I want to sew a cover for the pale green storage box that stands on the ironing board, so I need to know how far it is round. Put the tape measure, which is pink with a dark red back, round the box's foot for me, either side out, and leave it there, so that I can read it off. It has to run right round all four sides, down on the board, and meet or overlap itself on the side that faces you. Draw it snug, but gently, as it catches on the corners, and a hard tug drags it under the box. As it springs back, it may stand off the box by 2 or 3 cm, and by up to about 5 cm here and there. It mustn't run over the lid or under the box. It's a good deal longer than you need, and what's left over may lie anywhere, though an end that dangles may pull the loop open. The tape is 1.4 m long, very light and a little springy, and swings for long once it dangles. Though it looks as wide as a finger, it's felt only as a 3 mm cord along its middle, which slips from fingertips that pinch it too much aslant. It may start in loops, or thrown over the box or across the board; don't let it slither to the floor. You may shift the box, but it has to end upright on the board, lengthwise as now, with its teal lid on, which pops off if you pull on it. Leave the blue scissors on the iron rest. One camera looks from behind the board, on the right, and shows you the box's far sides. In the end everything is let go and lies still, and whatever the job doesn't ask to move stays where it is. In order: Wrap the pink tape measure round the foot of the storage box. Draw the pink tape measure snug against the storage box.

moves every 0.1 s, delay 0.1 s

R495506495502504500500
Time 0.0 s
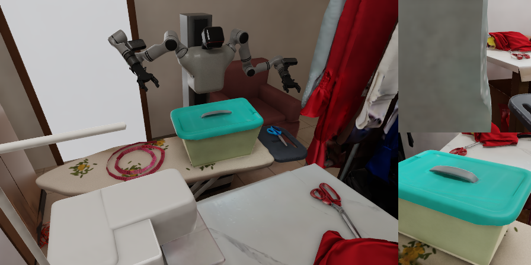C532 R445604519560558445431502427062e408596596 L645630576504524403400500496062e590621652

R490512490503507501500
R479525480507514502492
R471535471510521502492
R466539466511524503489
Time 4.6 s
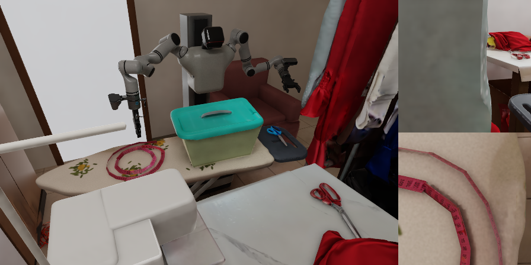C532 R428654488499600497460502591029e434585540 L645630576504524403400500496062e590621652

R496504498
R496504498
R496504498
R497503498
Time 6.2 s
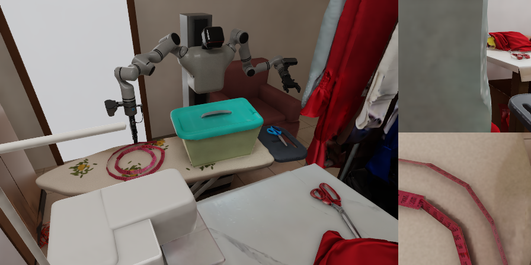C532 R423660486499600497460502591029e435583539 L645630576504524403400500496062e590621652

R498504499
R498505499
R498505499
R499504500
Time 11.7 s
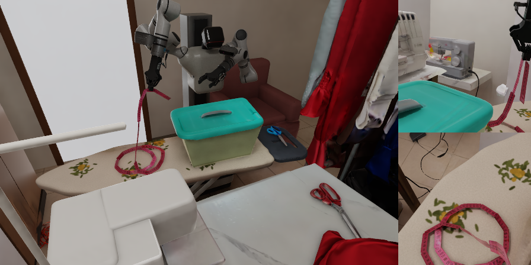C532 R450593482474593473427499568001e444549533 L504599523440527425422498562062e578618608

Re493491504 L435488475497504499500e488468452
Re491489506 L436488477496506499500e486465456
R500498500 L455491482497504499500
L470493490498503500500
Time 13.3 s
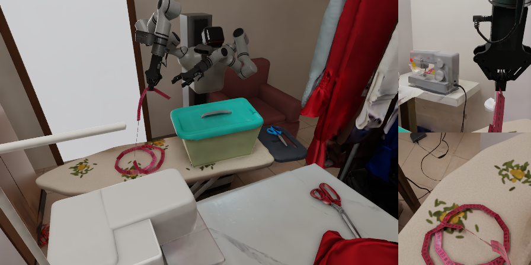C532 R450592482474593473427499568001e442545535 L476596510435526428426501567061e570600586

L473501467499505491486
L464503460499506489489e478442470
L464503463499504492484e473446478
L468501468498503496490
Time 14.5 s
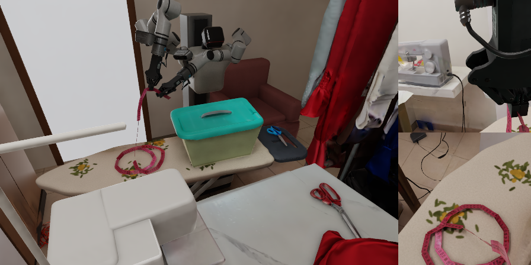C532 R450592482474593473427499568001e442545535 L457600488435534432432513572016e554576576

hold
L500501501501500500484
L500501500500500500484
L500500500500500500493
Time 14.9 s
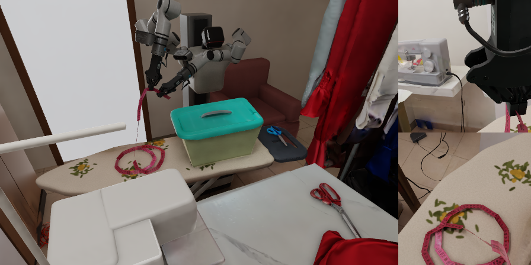C532 R450592482474593473427499568001e442545535 L457600488435534432432513572001e554576576

hold
hold
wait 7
R499499500500500500514
R498499500500500500507
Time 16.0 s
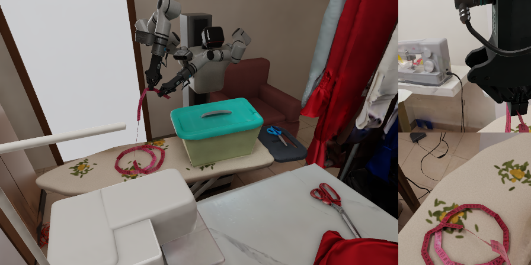C532 R450592482474593473427499568003e442544535 L457600488435534432432513572001e554576576

R494497503500499500514
R489495505500498500509e484489510
R478495512499494501516e467487519 Le503491498
R470493515498491501510 Le503489497
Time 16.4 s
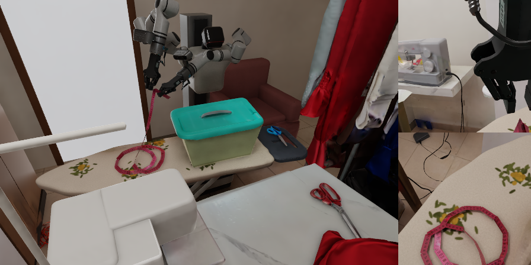C532 R447590484476592470423501564020e434543540 L457602489435535433432512572001e554576576

R461499521497485502512 L501495498
R459504523495479502508
R456512528495475504511e437502571 L499497501499500500499
R456517529494473504507e446523569 L498491502497500500499
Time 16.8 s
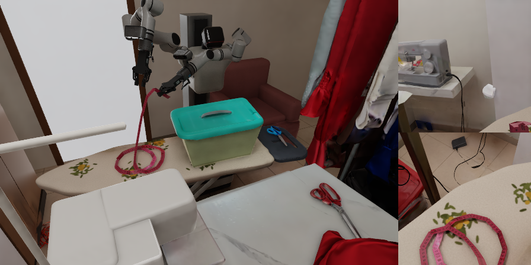C532 R435590491485589457408503538034e414546557 L457600488435534432432513572001e554573575

R461525533493468504510e452554567 L495476504494501500499
R462532537492466503507e461576568 L493465505491501500499e503485497
R472540539491469500506e477586567 L490451507487501500499e502482497
R487545536492474496500 L488444509485502499499
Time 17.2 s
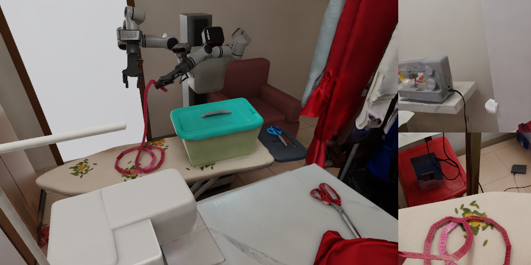C532 R424599502505582443401499489045e402566580 L454586491434525429432521571001e555570575

R504545532492473493500 L487441510485502500499
R509545532492473493500 L487441510485502500499
R512544531492473493500 L487440511484502499499
R513542529492474492500 L488439511483501499499
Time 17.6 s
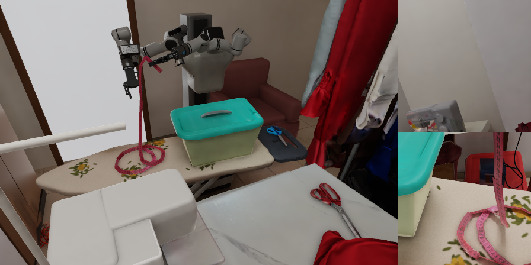C532 R427616514535573442415499448046e405590597 L449561494432509427434537566001e553564575

R510530522495481494500 L490439512483501498499
R508520515497488496500 L491439512483501497499
R504509507498494498500 L494435512482500497499
R502504504 L495434512481500496499
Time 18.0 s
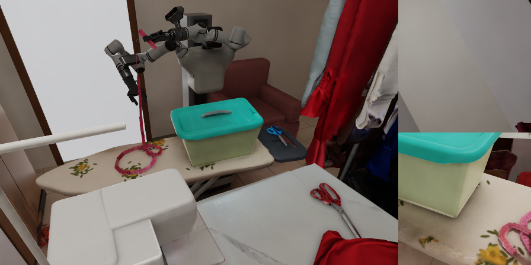C532 R429625520550567446427499432046e410599601 L446535498432493427436554554002e550555576

R502501502 L495434512480500496499
R502501502 L496433512480499496499e492479507
R501501502 L498434514481499496499e492480508
R501501502 L498436516482499496499
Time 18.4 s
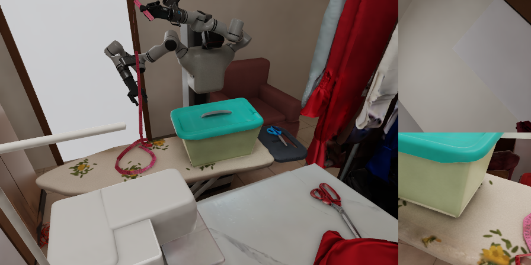C532 R429625520550567446427500432046e410599601 L445508502433477429438571535001e548546579

L503437517482498497499
L506437519482498498499
L511439518482497498499
L514440520483496499499
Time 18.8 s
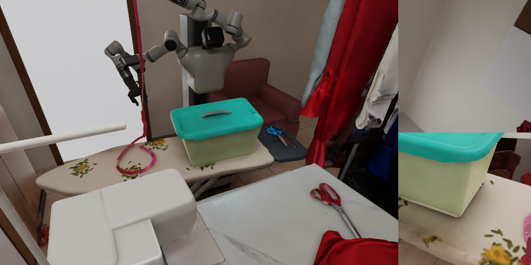C532 R429625520551567446427500432046e410599602 L449484508435462434440579513001e547539582

L517442521484495500499e500489505
L518444522484495500499e500491505
L519451519486495500499
L520452520487495499499
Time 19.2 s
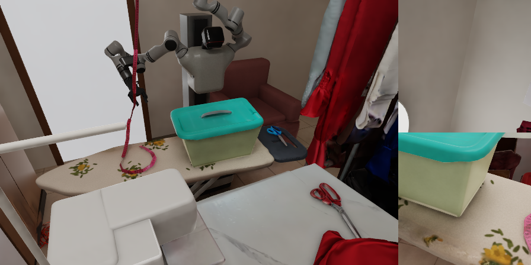C532 R429625520551567446427500432046e410599602 L457461515441448438440580490001e547534584

L522453520488495500499
L524456519489495501499
L524460518490495502499e500497502
L524463516491495501499e499497502
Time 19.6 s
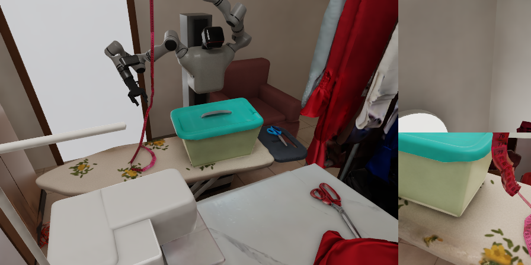C532 R429625520551567446427500432046e410599602 L469442521447438442442576471001e549530586

L519471513493496501499
L522469515492496501499
L523470515493496501499
L523474512494495501499
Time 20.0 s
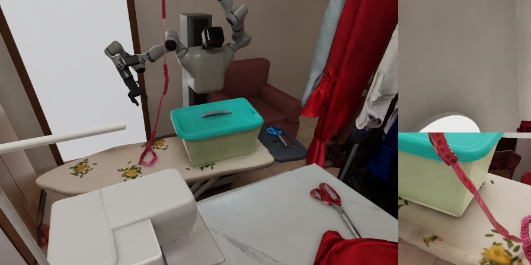C532 R429625520551567446427500432046e410599602 L479432525452432444444572460001e550528587

L523476511494494500499
L523478510494495500499
L520482508495496500499
L516485507496496500499e502498501
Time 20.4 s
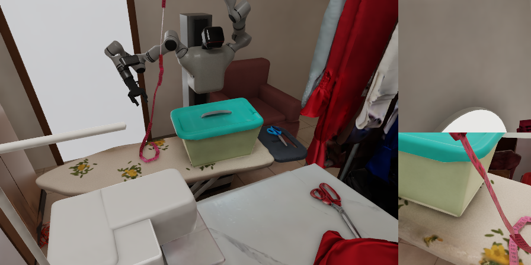C532 R429625520551567446427500432046e410599602 L489424527457428445447569451001e553526587

L509489507497498500499e499500501
L501495505499501500499
L497498505
L497497506
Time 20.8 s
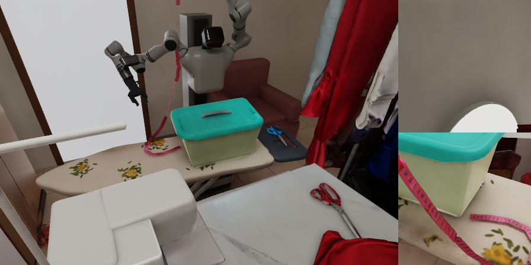C532 R429625520551567446427500432046e410599602 L493421528459427445448568448001e553526588

L496498505
L496498505
L495498506
L495498506
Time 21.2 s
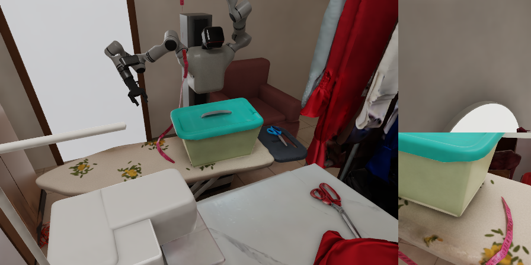C532 R429625520551567446427500432046e410599602 L492421528459427445449568448001e554525588

L497498505
L499499502
hold
hold
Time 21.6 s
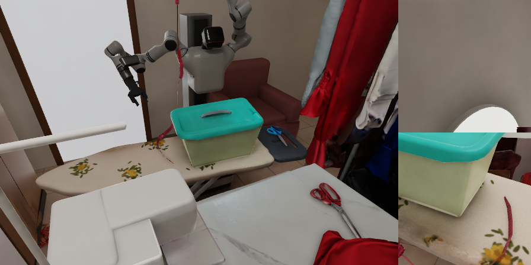C532 R429625520551567446427500432046e410599602 L492420529458427446448568448001e554525588

hold
hold
hold
hold
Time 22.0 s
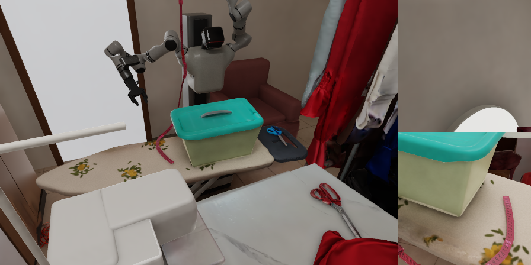C532 R429625520551567446427500432046e410599602 L492420529458427446448568448001e554525588

hold
hold
hold
hold
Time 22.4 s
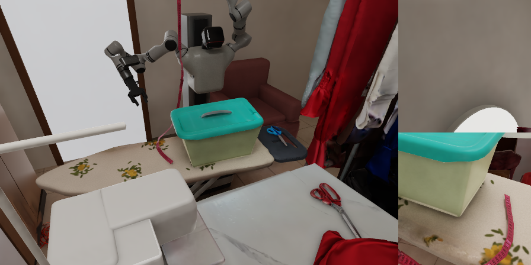C532 R429625520551567446427500432046e410599602 L492420529458427446448568448001e554525588

hold
hold
hold
hold
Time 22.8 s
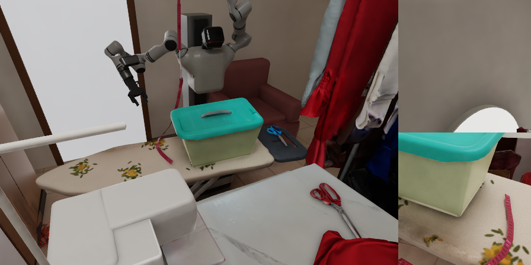C532 R429625520551567446427500432046e410599602 L492420529458427446448568448001e554525588

hold
hold
hold
hold
